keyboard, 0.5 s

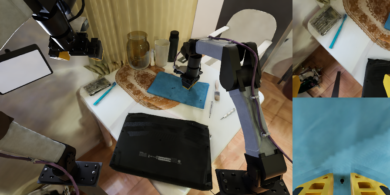R 210 574 597, 0 100 -2, 75 1 66, 15. L -221 278 442, 1 89 45, 100 2 -4, 93. Camera 592, -2 74 67, 100 3 0

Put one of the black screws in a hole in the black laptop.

R> d2 f1 s1 x1
